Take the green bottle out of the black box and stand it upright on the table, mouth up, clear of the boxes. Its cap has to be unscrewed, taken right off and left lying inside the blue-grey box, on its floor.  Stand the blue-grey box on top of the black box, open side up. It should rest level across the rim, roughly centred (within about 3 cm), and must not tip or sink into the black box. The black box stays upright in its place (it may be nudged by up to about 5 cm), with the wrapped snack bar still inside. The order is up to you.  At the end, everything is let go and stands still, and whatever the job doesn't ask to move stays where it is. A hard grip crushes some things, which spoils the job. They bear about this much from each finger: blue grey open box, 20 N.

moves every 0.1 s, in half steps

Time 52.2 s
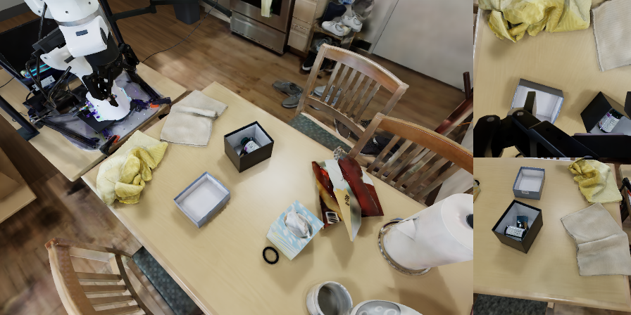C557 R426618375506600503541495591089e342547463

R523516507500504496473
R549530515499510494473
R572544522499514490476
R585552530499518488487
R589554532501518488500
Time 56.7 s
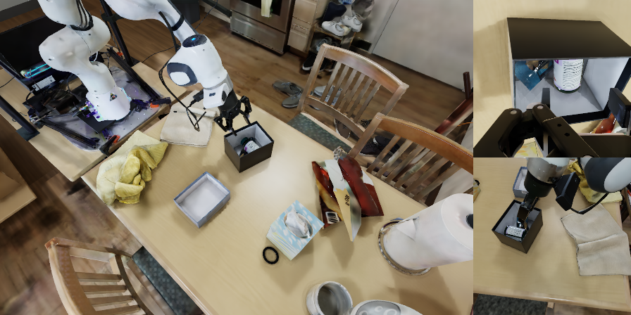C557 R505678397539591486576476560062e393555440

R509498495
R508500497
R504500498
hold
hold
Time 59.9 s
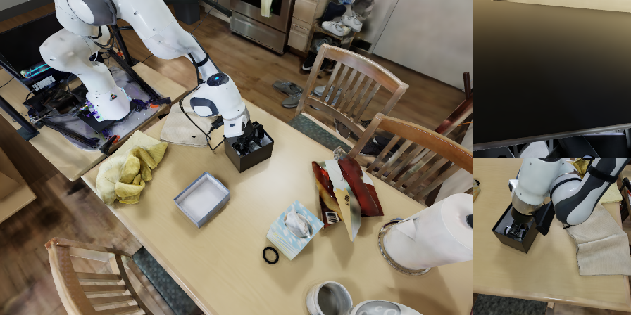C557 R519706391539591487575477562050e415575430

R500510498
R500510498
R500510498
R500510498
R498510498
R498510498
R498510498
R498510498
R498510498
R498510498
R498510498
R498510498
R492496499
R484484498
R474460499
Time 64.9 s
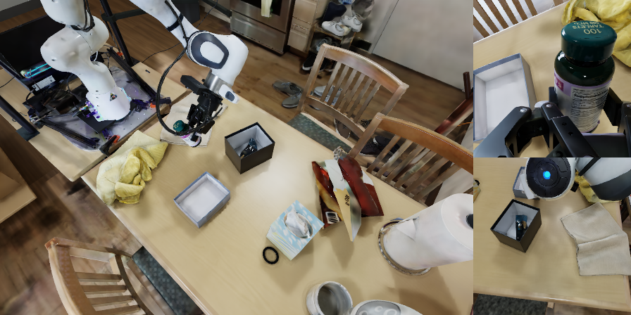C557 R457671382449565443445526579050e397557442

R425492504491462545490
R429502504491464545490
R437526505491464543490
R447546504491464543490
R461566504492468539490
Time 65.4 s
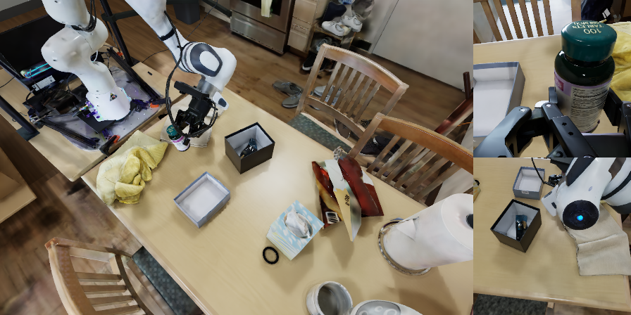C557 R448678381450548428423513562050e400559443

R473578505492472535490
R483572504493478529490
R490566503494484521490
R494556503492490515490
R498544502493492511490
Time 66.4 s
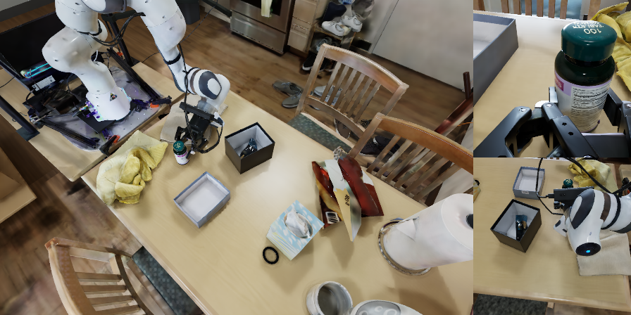C557 R445700382454537419413498549049e415572440

R498508500
hold
R498500502
R498504502
R498506502
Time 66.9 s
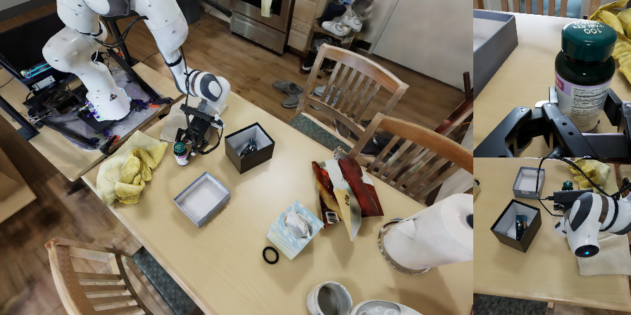C557 R445702382454536419413498549049e417573440

R498506502
R498506502
R498506502
R498506502
R498506502
R498506502
R498506502
R498506502
R498506502498502498529
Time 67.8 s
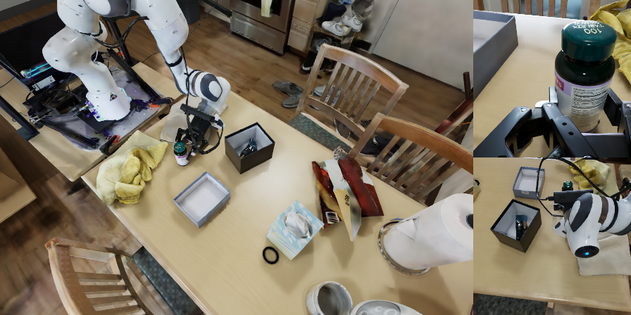C557 R445702382454536419413498549049e417574440

R498506502498502498529
R498506502498502498529
R498504502498502498521
R498498502498500498512
R500494500
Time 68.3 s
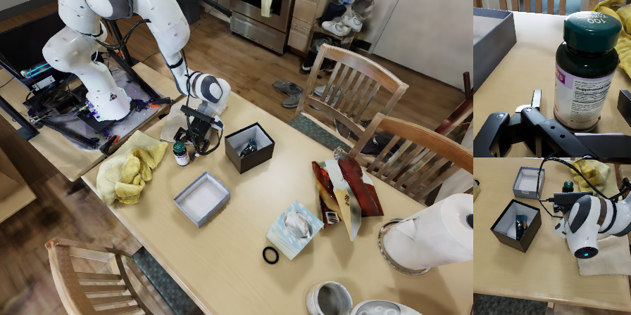C557 R445704382453536419413499550078e418575440

R500492500
R500492500
R500492500
R500492500
R498492502
R498492502
R498494502
R497478506505506494500
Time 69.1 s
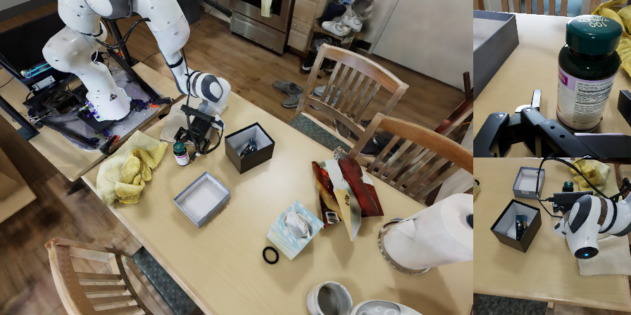C557 R446703382454536419413500549078e417574440

R499462510510512487500
R500434516517520478500
R501414524526528469500
R497410524530532463500
R495414524532532461500
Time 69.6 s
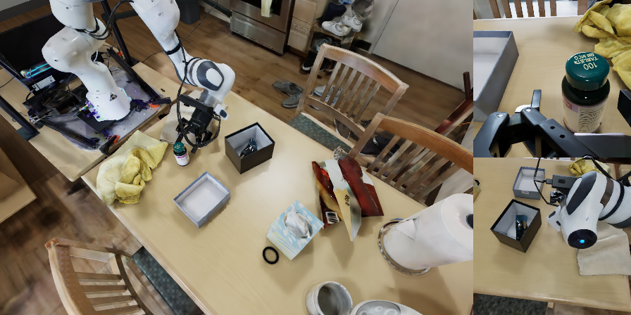C557 R449691383451549428421510560078e407564442

R490432519534532462500
R488450519534530464500
R486470515532530463500
R487480513532530463500
R487490509532530463500
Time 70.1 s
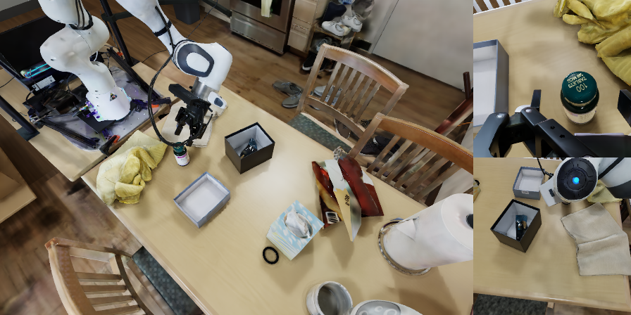C557 R449681385454572447438517577078e392554443

R489494507532530461500
R490496503531530461500
R490496501531530461500
R490496501531528461500
R490496499531528461500
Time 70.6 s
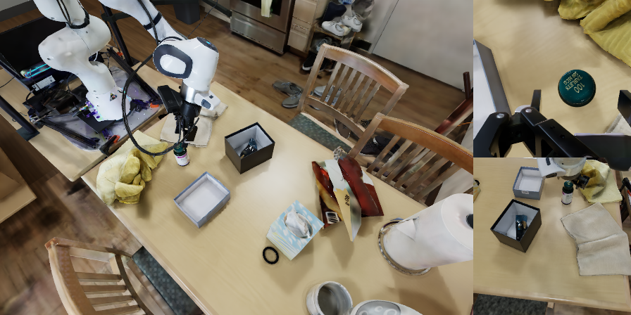C557 R448680384466589469459516590078e382550443

R490494499529528461500
R492494499529528461500
R492494499529528461500
R492494497529528461500
R494494495527528461500
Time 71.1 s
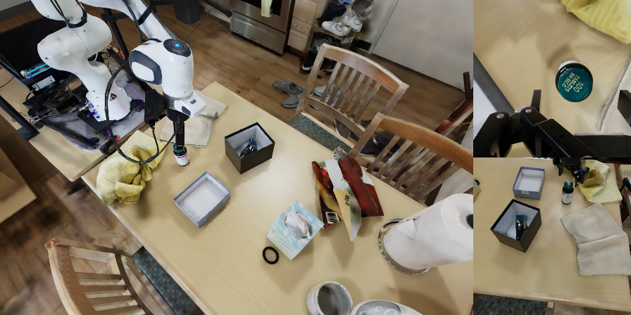C557 R447679384485598490480507598078e374548445

R495492493527528461500
R494494495517520472500
R496496498510510483500
R500498502505504491500
R504500504505500494500
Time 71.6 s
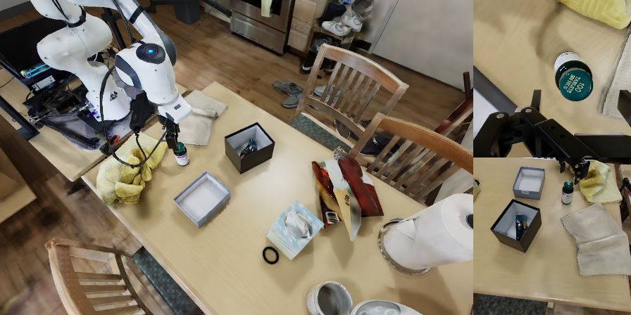C557 R446678383497600499491501600078e371547446

R504500502503500494500
hold
hold
hold
hold
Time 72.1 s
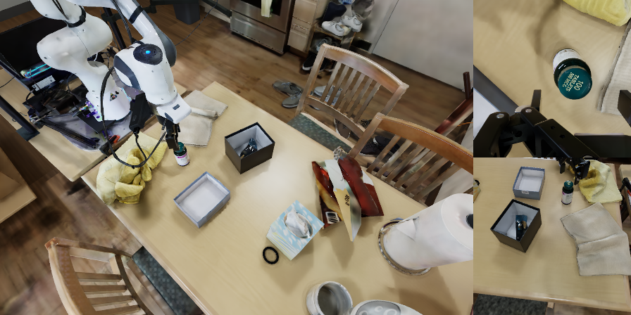C557 R446679383500600500491500600078e370547446

hold
hold
hold
R502508498
R502516496
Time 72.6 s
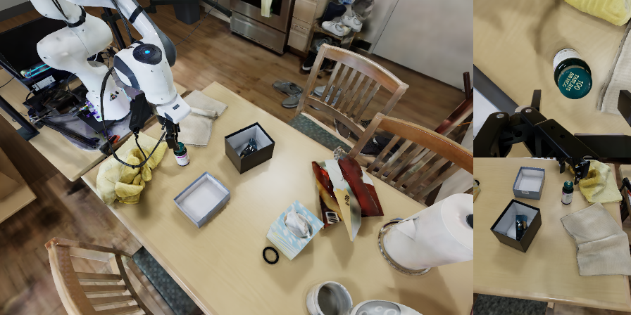C557 R446679383500600500491500600078e370547446

R502528496
R502538496
R502538496
R503538494
R505534494
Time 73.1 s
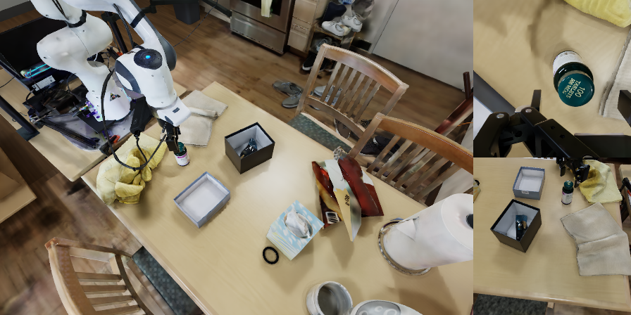C557 R446683383500600499491501600078e372548444

R505532494
R505530494
R505526494
R500524496
R498522500
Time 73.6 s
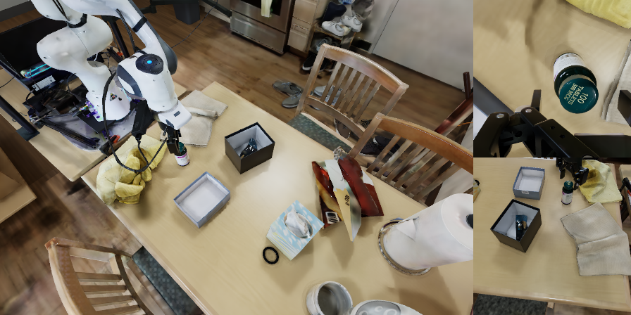C557 R446686383500600499491501600078e374548443

R498520500502500502460
R500516498502500502460
R502512496502500502460
R505510494502500500460
R505510494502500500460
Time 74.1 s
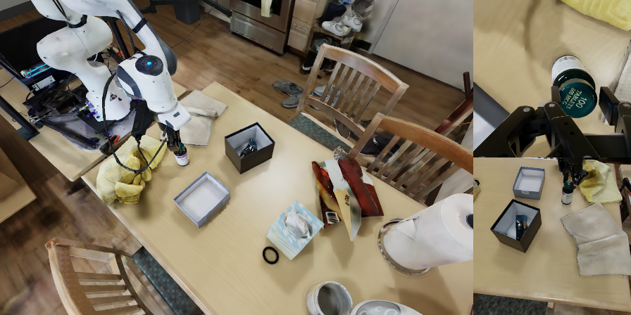C557 R445687383500600500492500600042e374548443

R505510494500500502460
R504510496500498502461
R504510496500498502461
R504510496500500502461
R504510496
R502510496
R502510496
R502510496
R502510496
R502510498
R502510498
R502510498
R502510498
R502510498
R502510498
R502510498
R502512498
R502516498
R502516498500468502490
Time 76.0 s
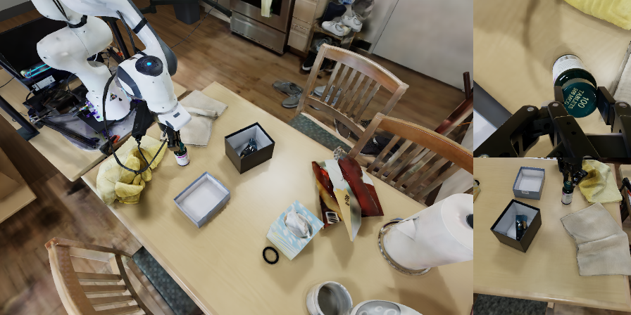C557 R446687383500600500490500599040e374548443

R502516498500438502490
R502514498500398502490
R500514500500376502490
R498514502502402504490
R496514502502392504490
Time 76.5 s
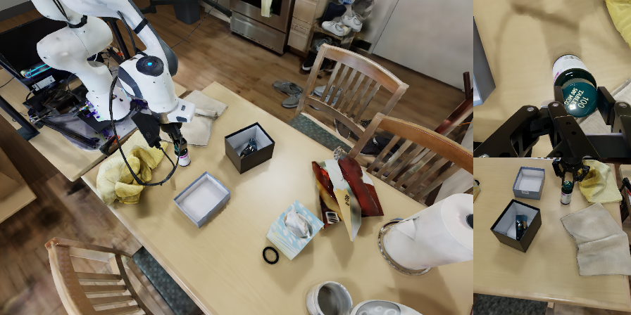C557 R446687382501600499436501576040e375548442

R496512504502376504490
R494512503502364504490
R493512505502394504490
R493510505502388504490
R493510505502384504490
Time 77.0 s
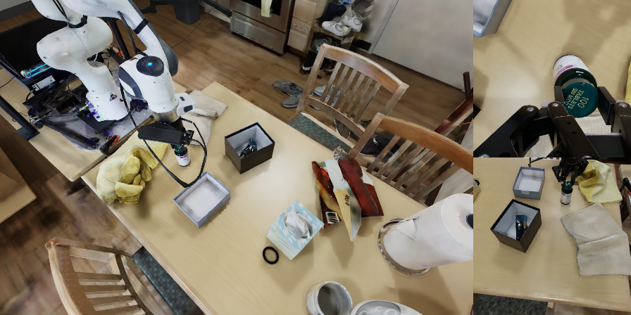C557 R447687382501600499401501512039e375548442

R493508505502374504490
R491502505502410504490
R491494505504448504490
R491482507504476504490
R491470507504490504490
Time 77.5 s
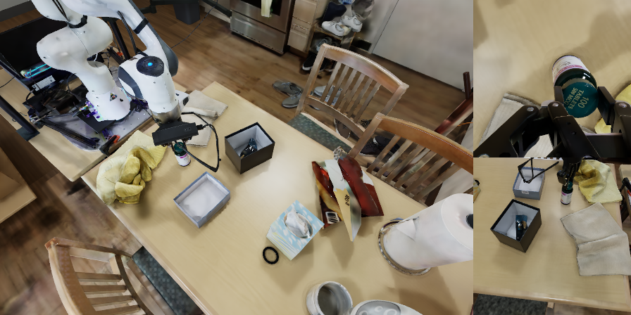C557 R447686382501600499406501467039e375548442

R493456507504496504490
R493442505
R493446505
R491456507
R489468507
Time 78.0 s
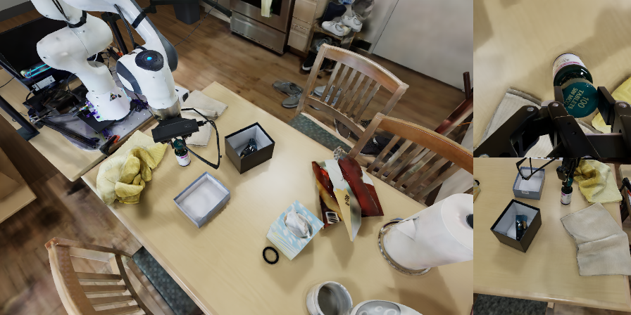C557 R447682382501600500406501466039e373548444

R489478509
R489482509
R489482507
R491482505
R494486503
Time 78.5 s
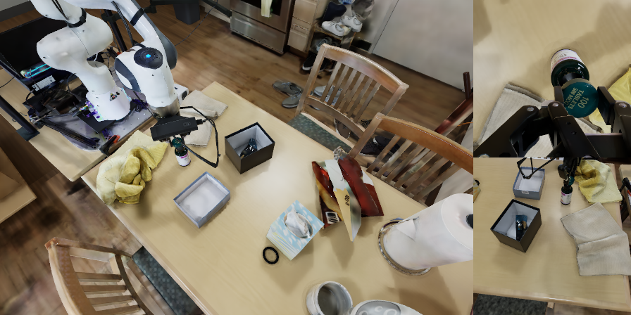C557 R446680383500600501406500466039e372547445

R498492502
hold
hold
R498504500
R498504500
R498504500
R498504500
R500504500
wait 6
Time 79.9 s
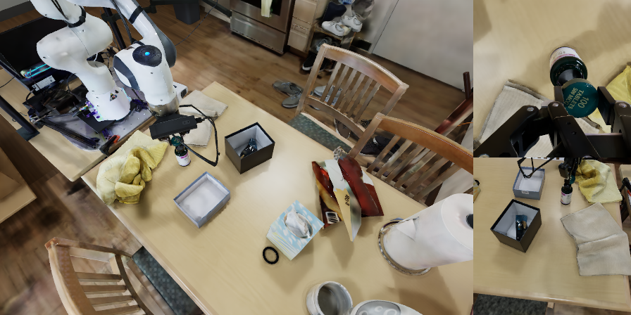C557 R446679383499600501406500466039e371547445

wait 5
R510500481498508500490
R520500464498518500490
R535500438498532500490
R545502419498542500490
R538504428500536500490
R541506424500538502490
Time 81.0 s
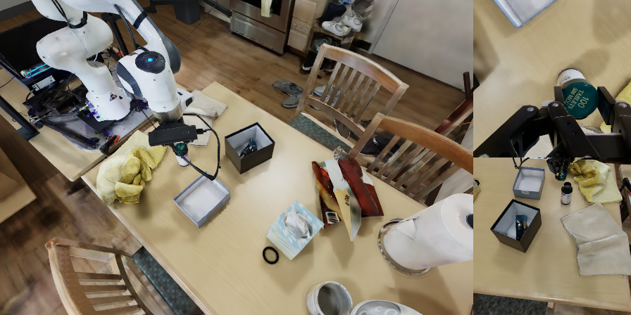C557 R451679374501600499402501482039e376549441

R543506422502542502490
R535504438502536502490
R538502432504538504490
R540502426504542504490
R535500438504536504490
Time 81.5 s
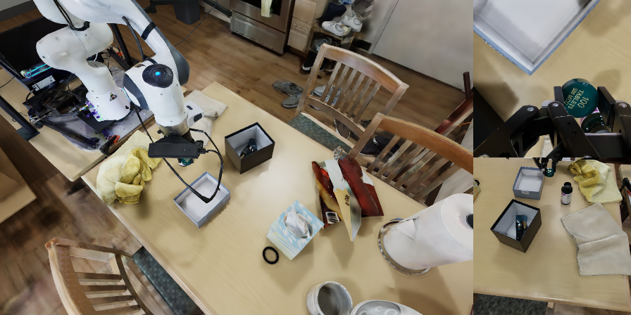C557 R457679362501600499400501505039e383553433

R540500432504538502490
R542502426504542502490
R535500440504536502490
R539506436504540502490
R544512432504546502490
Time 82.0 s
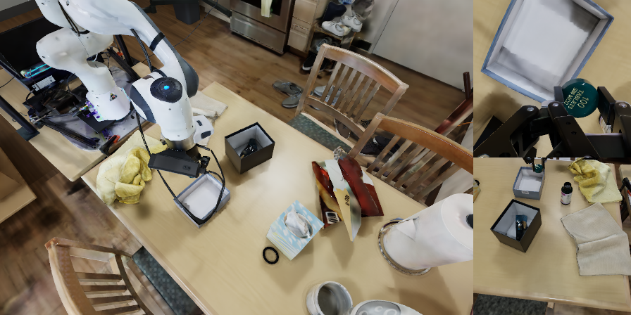C557 R463679350500600498403501526039e389558426

R546528431504552500490
R546542433506554501490
R538566450506554501490
R530584467506552501490
R524576481504542500490
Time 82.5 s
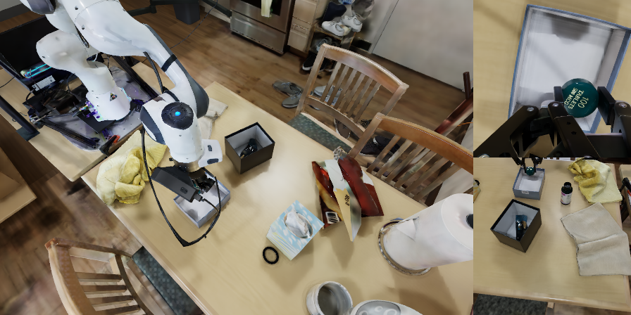C557 R467689340499600499415499553039e397566418

R523576489502536498490
R521568490500532496490
R519562494500528496490
R517550494498524498490
R517542494498516498490
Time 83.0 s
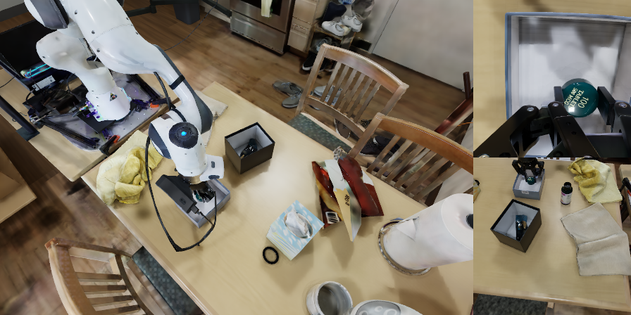C557 R468702340498600501424498565039e402573414

R517534494498512498490
R517526496498508498490
R517522494498508498490
R515518496498508496490
R515516496498506496490
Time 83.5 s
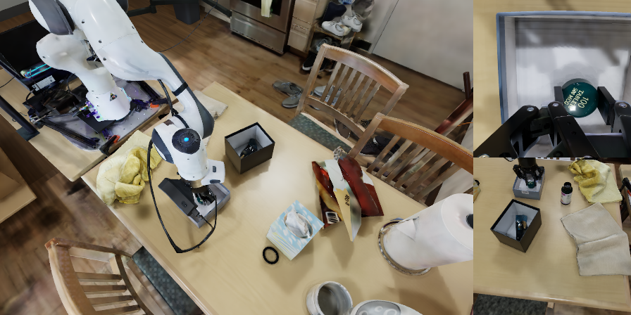C557 R468708340498600500426499567039e404575413

R515516496500506498490
R515518496500506498490
R515514496500506498490
R515508496498506496514
R515504496498506496514
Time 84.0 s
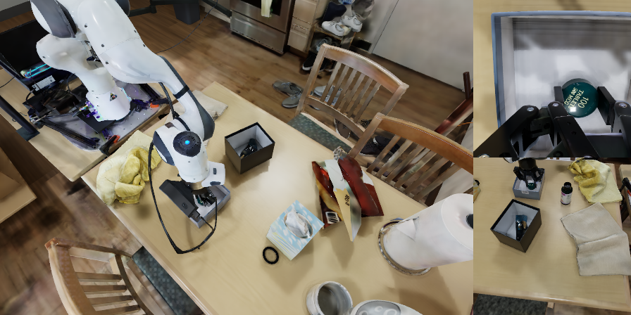C557 R468710339498600500426498567042e405577412

R515504496498506496514
R512504497500506498508
R512502499
R510500497
R508500499
